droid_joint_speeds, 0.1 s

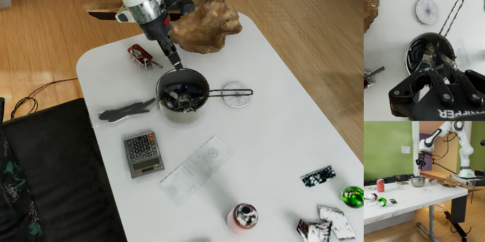R joints -4 17 10 -121 35 146 44, 612 120 204, 16 40 -90, 90 32 30, 24. Camera 1125 140 823, -46 0 -89, -2 100 1

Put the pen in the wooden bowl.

[0.00, 0.25, 0.07, 0.13, 0.17, 0.12, -0.01, 0.73]
